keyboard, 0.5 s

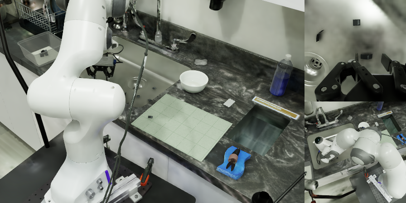R -241 931 1298, -4 100 -4, -100 -4 6, 55. Camera 830, 1 63 78, 100 -1 0

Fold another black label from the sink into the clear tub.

> a1 f5 s1 x1
